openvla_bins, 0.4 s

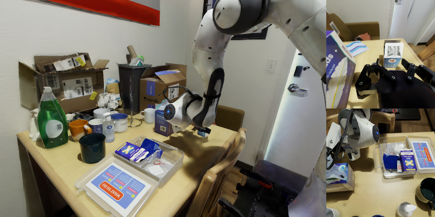R 229 122 949, 59 31 74, 70 26 -67, 83. Camera 451, 5 -94 -32

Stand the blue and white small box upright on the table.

113 120 109 128 128 128 236
